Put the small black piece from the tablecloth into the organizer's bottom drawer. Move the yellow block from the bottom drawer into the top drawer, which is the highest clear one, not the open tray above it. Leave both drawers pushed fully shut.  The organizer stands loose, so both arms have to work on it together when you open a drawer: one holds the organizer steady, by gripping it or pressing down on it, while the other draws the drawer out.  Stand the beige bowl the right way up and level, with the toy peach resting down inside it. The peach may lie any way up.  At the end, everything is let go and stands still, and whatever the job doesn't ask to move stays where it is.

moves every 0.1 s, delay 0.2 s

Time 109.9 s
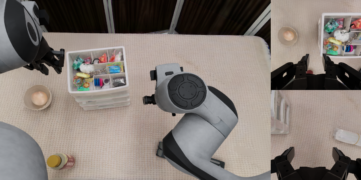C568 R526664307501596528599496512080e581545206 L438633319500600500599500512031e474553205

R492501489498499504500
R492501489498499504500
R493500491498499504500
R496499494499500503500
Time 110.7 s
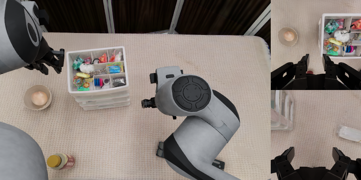C568 R524664303497597526599500513080e585546205 L438633319500600501599500512031e474553205

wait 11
R500500502
R500499502
R500499502
R500499502
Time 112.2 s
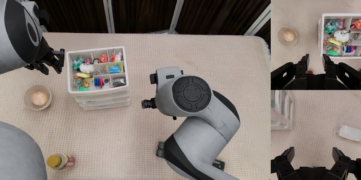C568 R524664303497597525599500513080e585546205 L438633319500600500599500512031e473552206

R500499502
hold
hold
hold
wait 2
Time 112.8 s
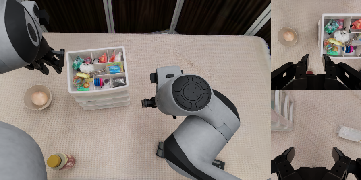C568 R524664304497597525599500513080e585546205 L438633320500600500599500512031e473552206

hold
hold
hold
hold
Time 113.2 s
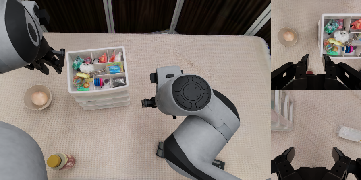C568 R524664304497597525599500513080e584546205 L438633320500600501599500511031e473552206

hold
hold
hold
hold
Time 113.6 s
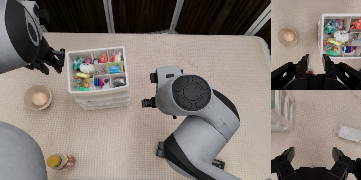C568 R524664304497597525599500513080e584546205 L438633320500600501599500511031e473552206

hold
hold
hold
hold
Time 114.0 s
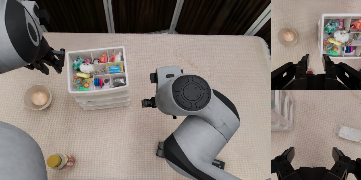C568 R524664304497597525599500513080e584546205 L438633320500600501599500511031e473552206

done
